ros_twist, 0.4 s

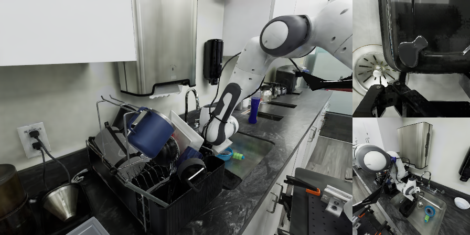R 574 -163 -95, 6 -2 -100, 17 99 -1, 75. Camera 241 564 472, 54 -77 -34, -82 -57 -1

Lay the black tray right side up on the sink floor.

twist: {linear: {x: -0.019, y: 0.004, z: 0.060}, angular: {x: 0.00, y: 0.00, z: 0.00}}
gripper: {position: 0.075}
